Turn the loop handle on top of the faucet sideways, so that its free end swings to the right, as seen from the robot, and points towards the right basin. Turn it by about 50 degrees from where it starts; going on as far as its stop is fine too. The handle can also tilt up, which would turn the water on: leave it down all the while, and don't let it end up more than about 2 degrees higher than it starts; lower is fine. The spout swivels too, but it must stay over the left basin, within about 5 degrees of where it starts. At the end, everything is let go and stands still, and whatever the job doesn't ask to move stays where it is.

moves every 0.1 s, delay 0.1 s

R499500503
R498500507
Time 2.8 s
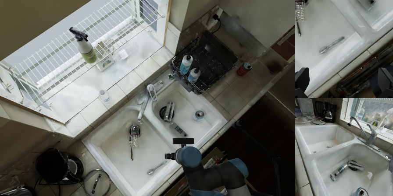C573 R539770254498600502600502501085

R493500525503499500500
R488501542505499500500
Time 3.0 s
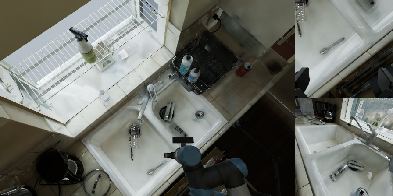C573 R538770256498600503600502501085

R482502560506498500500
R480503566506498500500
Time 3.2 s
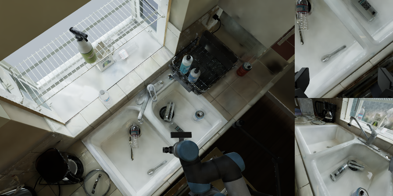C573 R536770265498600507600502502085

R479504570507498499500
R479506570507498499500
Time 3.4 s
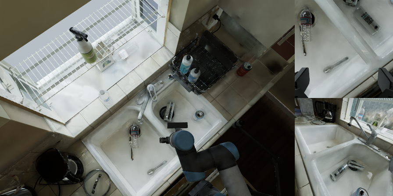C573 R532771277498599511600502503085

R479508570507498499500
R479511570507498500500
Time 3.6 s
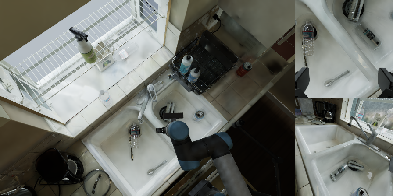C573 R528771291498599516600501504085

R479515570507498500500
R478518570507498500500
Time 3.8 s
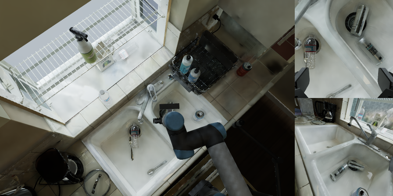C573 R524773304498598521600501505085

R478523570507498500500
R478526570507498499500
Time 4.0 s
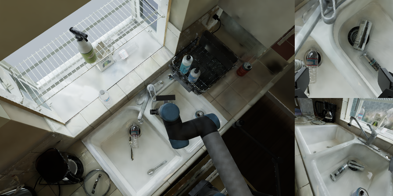C573 R520776317497597525600501507085

R481529563506498499500
R483529556505498499500
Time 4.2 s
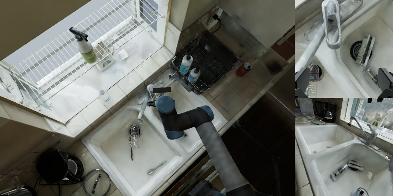C573 R516781330497595530600501508085

R489521535503499500500
R494513520
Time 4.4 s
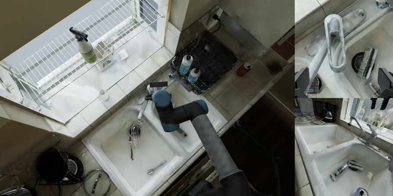C573 R513785339497594533600500509085

R498505505
R499504502
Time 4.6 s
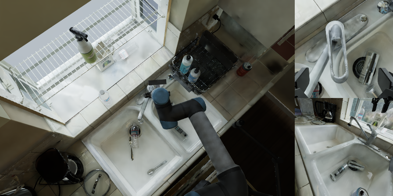C573 R512787342497594534600500509085

R500503500
R500503500
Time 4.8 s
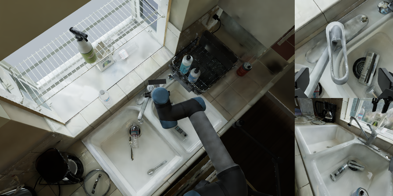C573 R512787343497594534600500509085

R500503499
R500502499
hold
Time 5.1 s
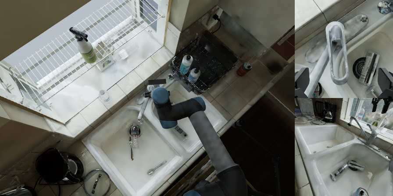C573 R512787343497594534600500509085

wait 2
R500509499
R500516498500501500500
R500531497
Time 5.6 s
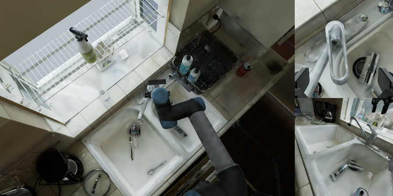C573 R512789342497594534600500509085

R500539497500502500500
R500544497
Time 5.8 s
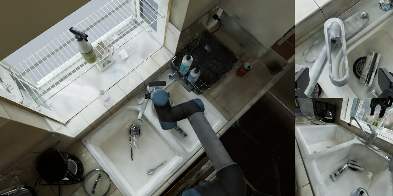C573 R512795342497594534600500508085

R500540498
R502531499500498500500
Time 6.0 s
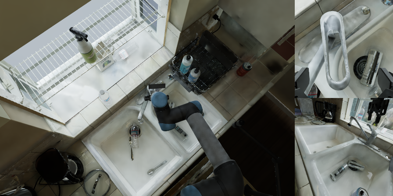C573 R512802342498594534600500507085

R504523500500495500500
R508513503500489500500
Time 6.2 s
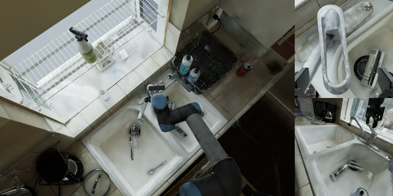C573 R512808342497594534600500508085

R512508505500485500500
R518503509500478500500
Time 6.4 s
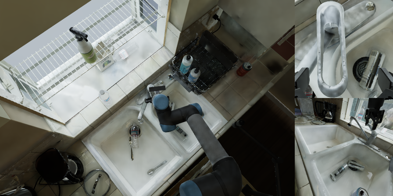C573 R513810342495594534599500516085

R521501512500474500500
R524499517500469500500
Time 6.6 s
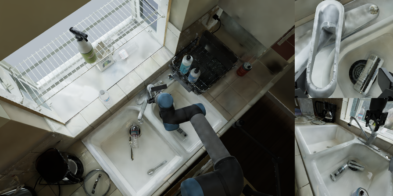C573 R516811344490594532595500530085

R524498520500466500500
R522498524500465500500
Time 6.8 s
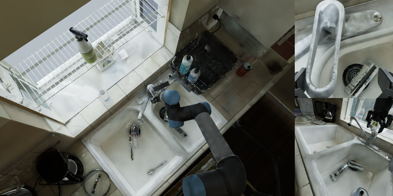C573 R520811347484594529587500549085

R519499526501466501500
R515500525501470501500
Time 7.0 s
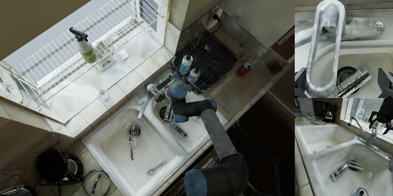C573 R524811351477594525574500567085

R513500524500472501500
R509499519500479500500
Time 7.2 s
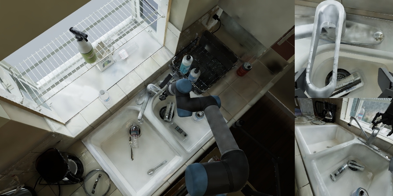C573 R526811355472594520560500580085

R506499515500484500500
R503499508500493500500
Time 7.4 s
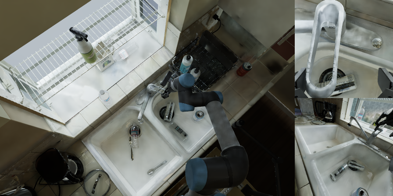C573 R528811359470594516548500588085

R503499504500497500500
R502499502
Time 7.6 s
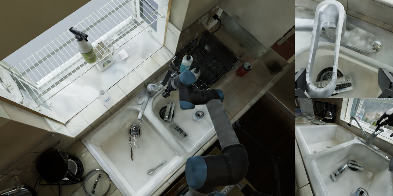C573 R528811360469594515544500590085

R502499502
R502499502
R502499501
hold
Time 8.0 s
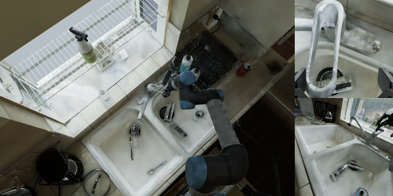C573 R528811360469594515544500590085

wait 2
R500498497
R499496494
R499484492
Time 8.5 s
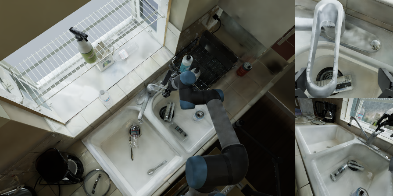C573 R528811360469594515544500590085

R500472492
R502457491
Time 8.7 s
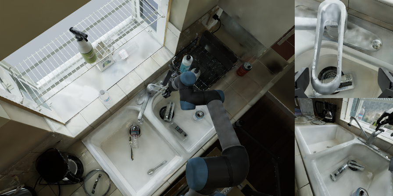C573 R528808358469594515544500590085

R504448491
R506447493
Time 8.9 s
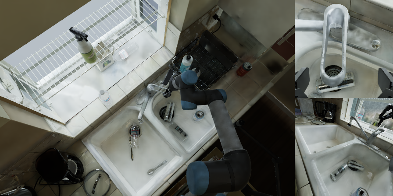C573 R529801357469594515544500590085

R506451494
R505465496
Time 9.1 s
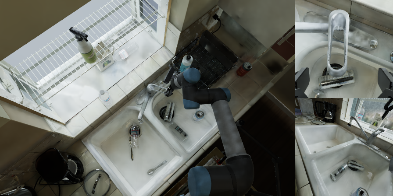C573 R530792356469594515544500590085

R503474497
R501487499
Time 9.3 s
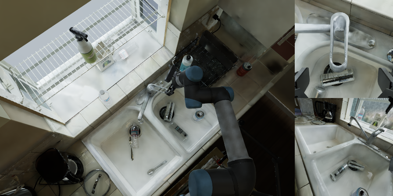C573 R531786355469594515544500590085

R500493499
R499497499
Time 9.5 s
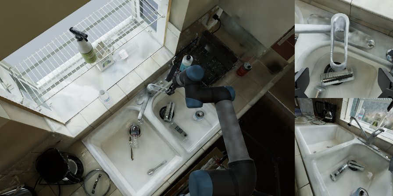C573 R531784355469594515544500590085

R499497499
R499497499
R499497499
R500498499
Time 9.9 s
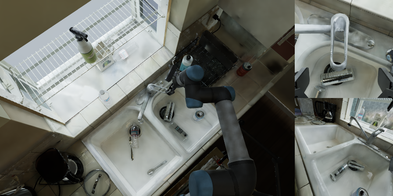C573 R531784355469594515544500590085

hold
hold
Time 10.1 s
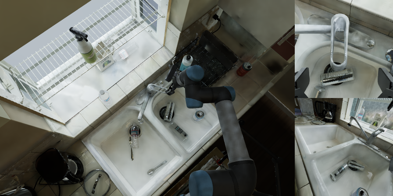C573 R531784355469594515544500590085

hold
hold
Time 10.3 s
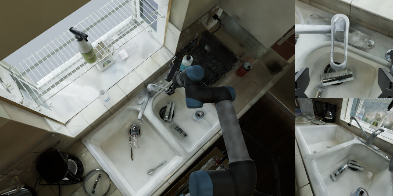C573 R531783355469594515544500590085

hold
hold
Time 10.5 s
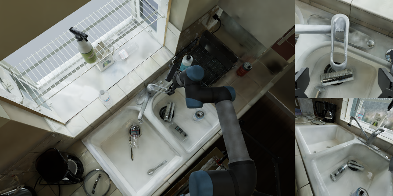C573 R531783355469594515544500590085

hold
hold
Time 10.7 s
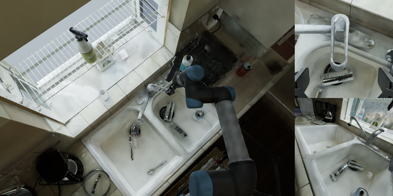C573 R531783355469594515544500590085

hold
hold
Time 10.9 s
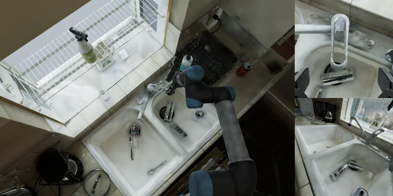C573 R531784355469594515544500590085

hold
hold
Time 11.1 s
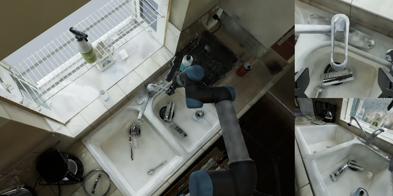C573 R531784355469594515544500590085

hold
hold
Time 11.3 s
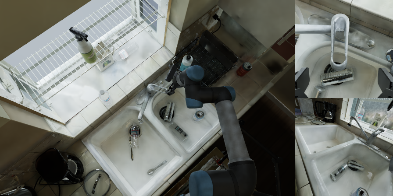C573 R531784355469594515544500590085

done
